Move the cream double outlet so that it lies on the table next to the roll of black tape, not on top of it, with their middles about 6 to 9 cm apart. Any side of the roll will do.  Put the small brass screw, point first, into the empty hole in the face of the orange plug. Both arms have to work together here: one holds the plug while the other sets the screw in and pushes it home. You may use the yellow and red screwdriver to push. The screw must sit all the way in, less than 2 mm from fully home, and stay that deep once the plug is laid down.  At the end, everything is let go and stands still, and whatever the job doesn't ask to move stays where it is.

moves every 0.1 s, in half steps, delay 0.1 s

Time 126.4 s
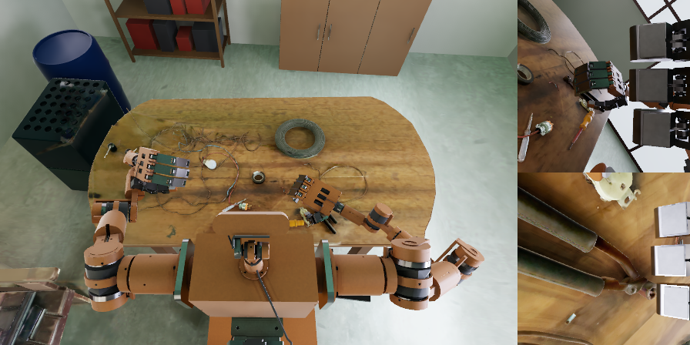C558 R545813399505600508511507401057e654764312 L417753397563577514573436524035e374752367

R498500507
R498498507502496499500e491508502
R495500507e489510502
R497500508502496499500
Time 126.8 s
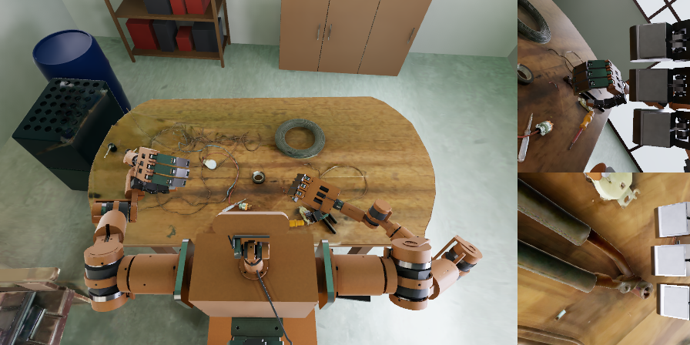C558 R544813401506599509515508402057e653764315 L417753397563577514573436524035e374752367

R497500505500494500500
R497502505
R498502507500496500500
R498502504
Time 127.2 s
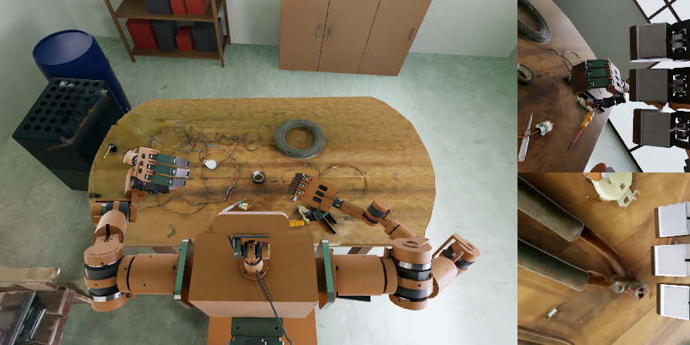C558 R543813402505599509519508402057e652765317 L417753397563577514573436524035e374752367

R497500505502496499500e490510501
R497500505e489510499
R497500505503496500500
R497502503
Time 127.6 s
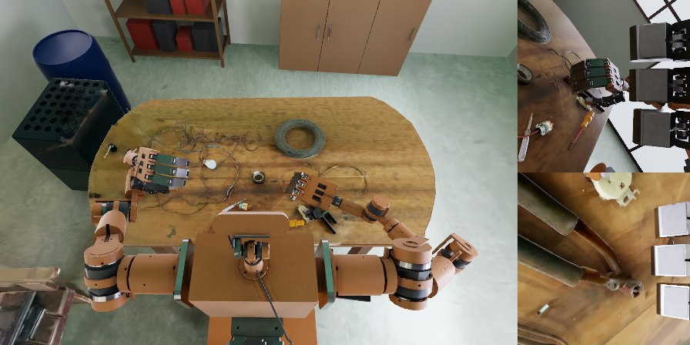C558 R543813403505599510521508403057e650765318 L417753397563577514573436524035e374752367

R498500504500496500500
R498500504
R498502504500496500500
R495502504
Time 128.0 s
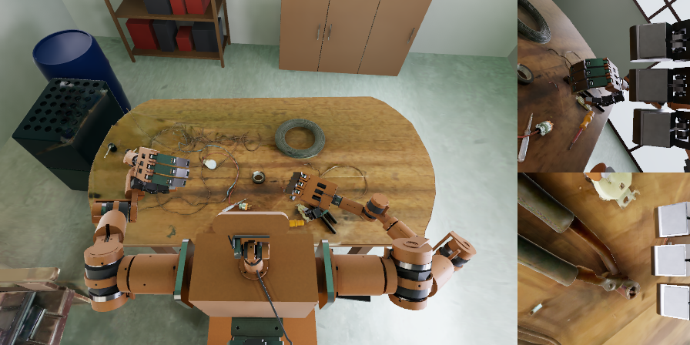C558 R542813403504599509524508403057e650766320 L417753397563577514573436524035e374752367

R495500504500496500500
Re490508498
Re493508492
hold
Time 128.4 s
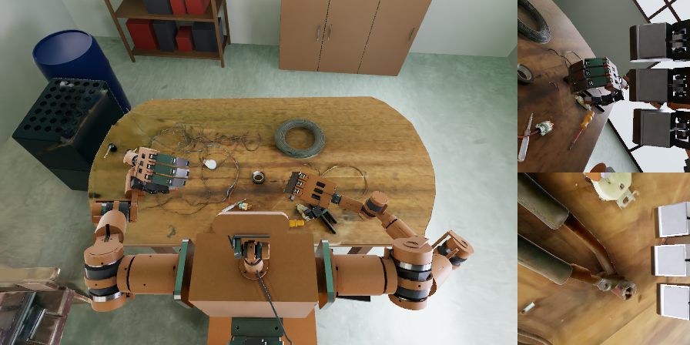C558 R542813404504599509526508404057e649766321 L417753397563577514573436524035e374752367

hold
hold
hold
hold
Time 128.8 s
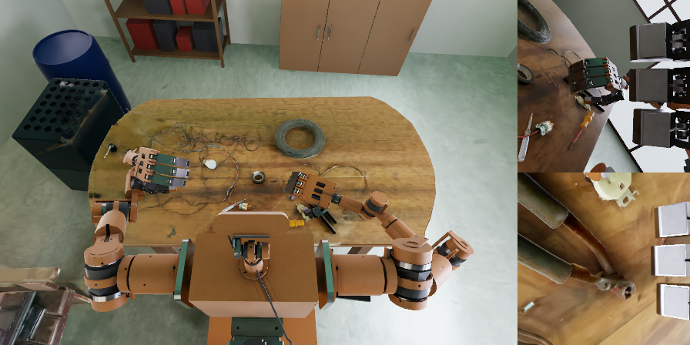C558 R542813404504599510526508404057e648766323 L417753397563577514573436524035e374752367

R491500508500492500500
R481500514500482500500
R480498517502480499500
R479500515502482499500
R476498515503482500500e463510537
